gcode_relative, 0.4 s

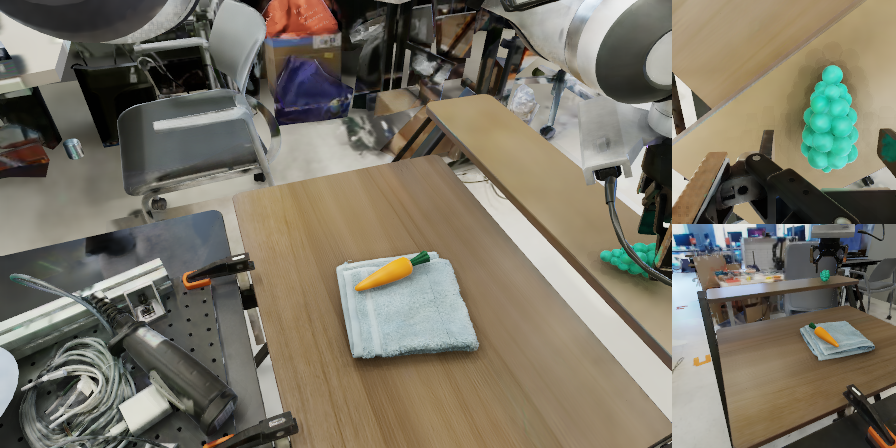R 821 -94 152, 15 -12 -98, 58 82 -1, 77. Camera 364 -329 531, 20 70 -69, 96 -27 0

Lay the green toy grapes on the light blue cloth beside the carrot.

G91 G1 X-0.9 Y0.5 Z-11.1 A-0.2 B0.0 C0.8 S75.9
